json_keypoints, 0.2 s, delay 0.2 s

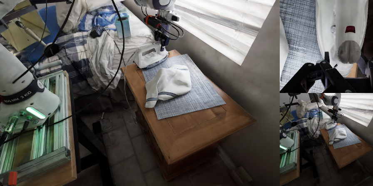R 666 214 50, -21 -5 -98, -5 100 -4, 52. Camera 297 -491 531, 17 64 -75, 92 -38 -12
{"arm": {"points": [691.5, 220.2, 167.2, 668.0, 178.6, 51.4, 664.3, 250.2, 48.7]}}

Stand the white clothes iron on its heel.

{"arm": {"points": [690.8, 220.1, 168.0, 665.4, 204.1, 51.3, 664.4, 224.1, 50.5]}}
